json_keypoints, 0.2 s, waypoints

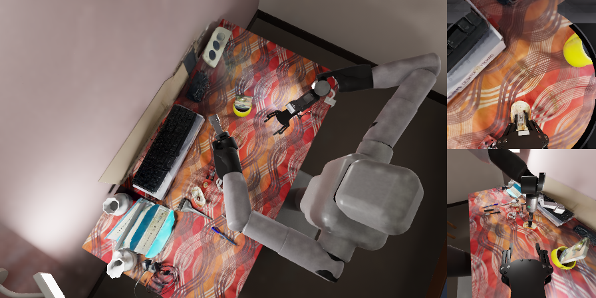R 328 -180 197, 41 74 -53, 87 -49 -1, 62. L 478 -17 13, 4 -4 -100, -63 -78 0, 20. Camera 369 198 1252, 9 -17 -98, -88 -47 0
{"right": {"points": [278.5, -269.0, 260.1, 291.6, -159.8, 196.9, 363.7, -199.8, 196.5]}, "left": {"points": [472.6, -11.8, 133.3, 465.4, -32.1, 13.6, 490.2, -1.3, 13.4]}}

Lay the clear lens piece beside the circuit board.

{"right": {"points": [278.8, -269.1, 260.1, 291.5, -159.7, 196.8, 364.4, -200.2, 196.4]}, "left": {"points": [472.6, -11.6, 133.7, 468.5, -28.1, 13.8, 488.1, -3.9, 13.9]}}
